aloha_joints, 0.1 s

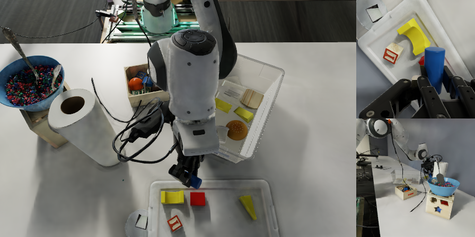R joints 2 33 10 -92 -17 148 -34, 779 130 104, 40 0 -92, -76 56 -33, 26. Camera 918 110 670, -48 -2 -88, -1 100 -1
[0.028, 0.584, 0.173, -1.603, -0.299, 2.582, -0.589, 0.30]

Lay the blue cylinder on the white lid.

[0.073, 0.747, 0.150, -1.414, -0.363, 2.624, -0.627, 0.00]
